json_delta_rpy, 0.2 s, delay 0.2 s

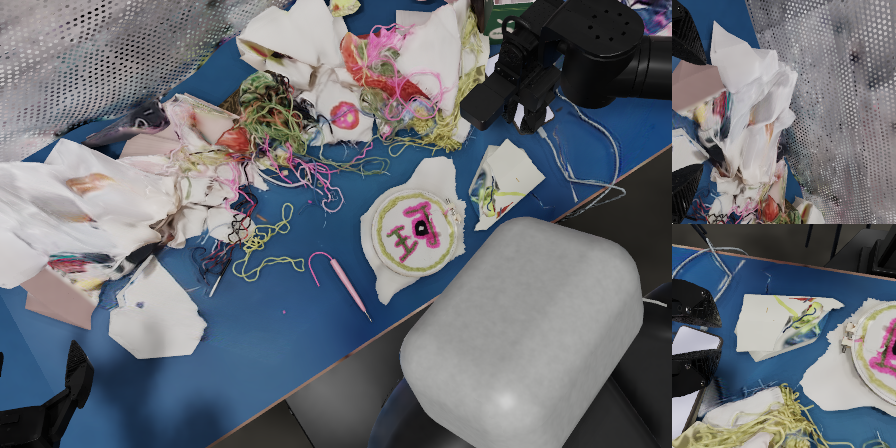R 303 -343 111, -22 -5 -97, 95 22 -23, 21. L 382 447 248, 76 -30 -57, -39 -92 -4, 92. Camera 177 99 1106, 14 -9 -99, -54 -84 0

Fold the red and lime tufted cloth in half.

{"right": {"position": {"x": -0.4, "y": 1.0, "z": -0.9}, "rotation": {"roll": 0.1, "pitch": 0.1, "yaw": 0.1}, "grip": 0.24}}
